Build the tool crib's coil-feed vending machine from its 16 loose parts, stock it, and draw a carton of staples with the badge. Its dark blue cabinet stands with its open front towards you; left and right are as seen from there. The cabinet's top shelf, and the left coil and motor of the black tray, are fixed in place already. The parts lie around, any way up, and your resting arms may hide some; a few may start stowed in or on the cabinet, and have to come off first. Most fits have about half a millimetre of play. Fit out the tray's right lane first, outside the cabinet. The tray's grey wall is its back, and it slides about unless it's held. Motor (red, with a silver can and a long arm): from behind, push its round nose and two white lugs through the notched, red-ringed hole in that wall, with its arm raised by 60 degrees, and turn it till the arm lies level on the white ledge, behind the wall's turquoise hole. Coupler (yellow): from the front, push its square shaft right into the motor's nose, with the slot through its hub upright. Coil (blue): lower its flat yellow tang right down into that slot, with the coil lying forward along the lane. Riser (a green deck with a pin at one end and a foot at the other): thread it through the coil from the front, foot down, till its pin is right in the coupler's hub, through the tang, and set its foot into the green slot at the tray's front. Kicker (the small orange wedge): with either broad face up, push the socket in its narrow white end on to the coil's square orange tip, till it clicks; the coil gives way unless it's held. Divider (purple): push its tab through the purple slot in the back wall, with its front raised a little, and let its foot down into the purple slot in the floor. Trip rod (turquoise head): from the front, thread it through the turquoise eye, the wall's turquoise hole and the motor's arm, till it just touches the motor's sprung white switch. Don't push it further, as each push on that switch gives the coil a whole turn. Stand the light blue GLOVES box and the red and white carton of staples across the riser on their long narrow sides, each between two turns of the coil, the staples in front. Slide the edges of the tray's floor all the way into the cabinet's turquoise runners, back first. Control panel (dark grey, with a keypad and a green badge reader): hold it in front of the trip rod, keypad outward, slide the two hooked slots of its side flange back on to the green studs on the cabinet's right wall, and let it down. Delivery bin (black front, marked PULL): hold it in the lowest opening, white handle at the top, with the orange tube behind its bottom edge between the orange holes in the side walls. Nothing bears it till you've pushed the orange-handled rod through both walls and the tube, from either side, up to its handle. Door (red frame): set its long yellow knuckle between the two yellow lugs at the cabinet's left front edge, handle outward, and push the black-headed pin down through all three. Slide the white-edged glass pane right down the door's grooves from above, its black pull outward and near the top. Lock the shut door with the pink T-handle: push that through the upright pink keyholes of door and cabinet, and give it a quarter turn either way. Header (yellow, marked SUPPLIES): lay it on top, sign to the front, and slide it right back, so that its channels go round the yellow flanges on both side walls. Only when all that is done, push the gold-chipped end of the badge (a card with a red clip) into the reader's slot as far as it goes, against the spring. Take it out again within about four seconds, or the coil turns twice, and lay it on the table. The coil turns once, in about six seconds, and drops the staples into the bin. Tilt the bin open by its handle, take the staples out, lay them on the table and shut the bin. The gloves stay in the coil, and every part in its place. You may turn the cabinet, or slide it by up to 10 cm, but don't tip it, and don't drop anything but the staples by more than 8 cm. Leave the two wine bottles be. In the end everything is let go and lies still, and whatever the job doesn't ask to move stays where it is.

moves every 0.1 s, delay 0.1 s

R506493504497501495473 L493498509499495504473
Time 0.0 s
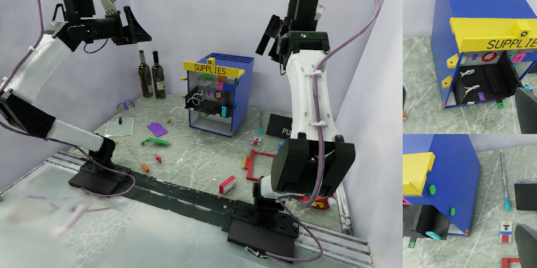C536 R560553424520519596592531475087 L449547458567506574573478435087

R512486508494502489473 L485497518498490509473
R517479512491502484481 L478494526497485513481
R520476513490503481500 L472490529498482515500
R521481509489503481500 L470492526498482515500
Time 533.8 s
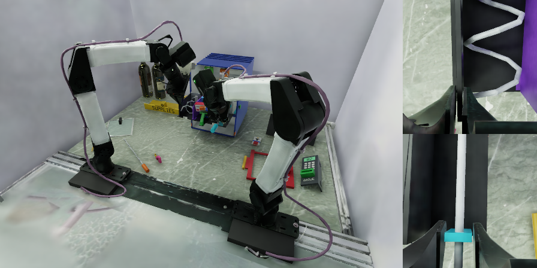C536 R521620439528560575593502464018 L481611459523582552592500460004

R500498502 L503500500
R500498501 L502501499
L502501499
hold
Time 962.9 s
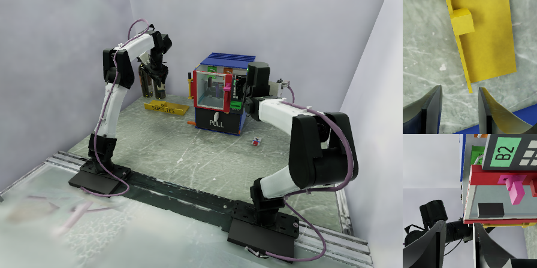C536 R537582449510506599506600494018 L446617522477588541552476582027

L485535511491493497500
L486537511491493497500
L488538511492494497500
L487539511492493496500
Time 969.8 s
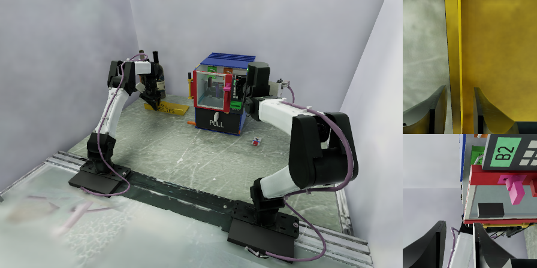C536 R537582449510506599506600494018 L433659534480596520534487593019

hold
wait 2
L502489498
L504477496
L507466494501501500500
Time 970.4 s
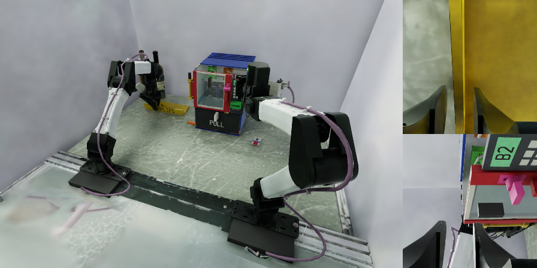C536 R537582449510506599506600494018 L433658533479596520534488593019

L508460493
L509456491506507503500
L509450492512512506500
L510451492517517509500
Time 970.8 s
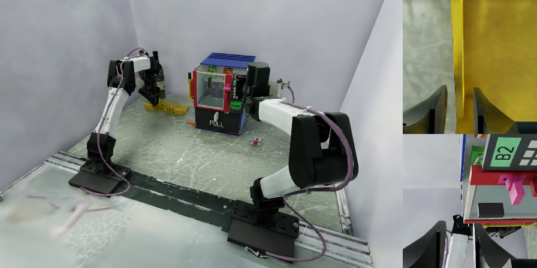C536 R537582449510506599506600494018 L432651532478596520535489593019

L514448499522520509500
L514453508525521509535
L512460512526521509535
L511467511526521510525
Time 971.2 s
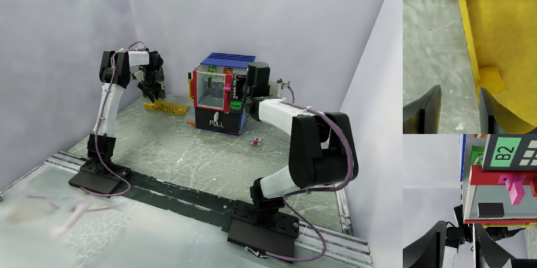C536 R537582449510506599506600494018 L434641528474590535553482583041

L512469511526521510500
L514467513527522509500
L515464515528522509500
L515465515529522508500
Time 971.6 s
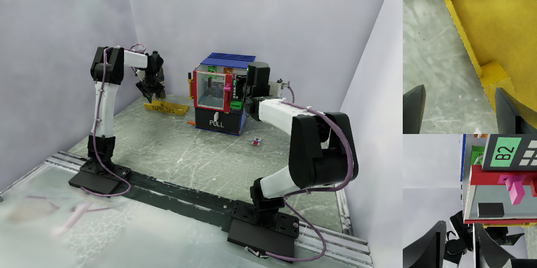C536 R537582449510506599506600494018 L434639526474581553570478568054

L515465514529522508500
L516467513529522508500
L517466513530522508500
L518467513530522508500
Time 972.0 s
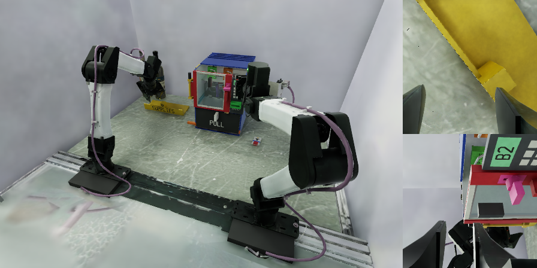C536 R537582449510506599506600494018 L435637526480569570584476548054

L518467512530523507500
L520467512530523507500
L522467511530525506500
L522467510531525506500
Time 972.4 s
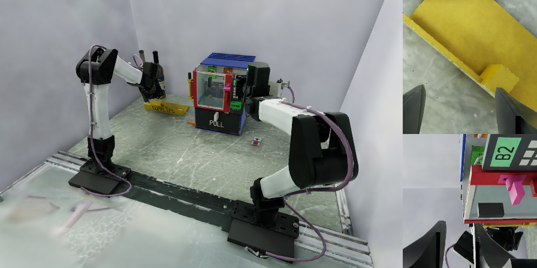C536 R537582449510506599506600494018 L436638525487555583594480528054

L522468508531526505500
L522469507531526505500
L522468507532526505500
L519472507532525506500
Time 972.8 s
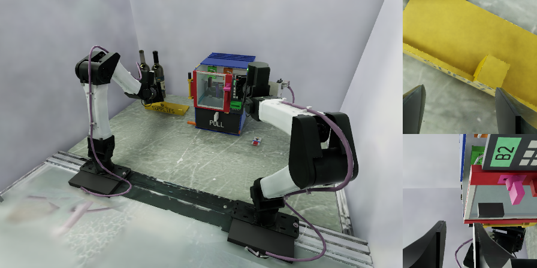C536 R537582449510506599506600494018 L439640525502540592599486504054

L517480505531525506500
L516485503524520504500
L515485501521517503500
L515480501519514501500
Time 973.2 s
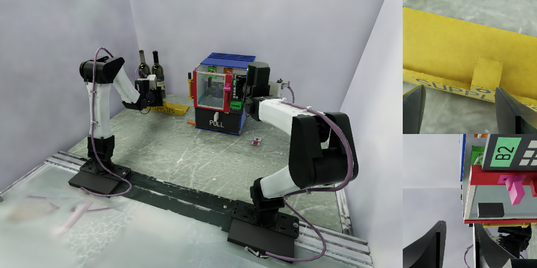C536 R537582449510506599506600494018 L440642526516525595599494485054

L514481500518513500500
L511489497515512500500
L510492496514511500500
L510492495513511500500
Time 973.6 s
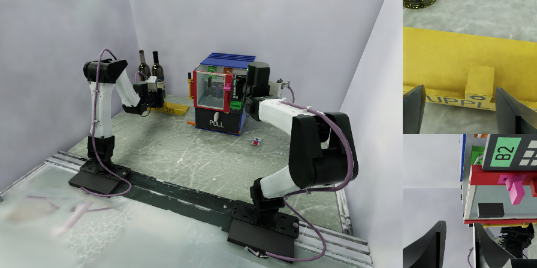C536 R537582449510506599506600494018 L442642527523517596597498477054

L511490495513511500500
L510487495512509500500
L509484496511507499500
L508483496509506498500
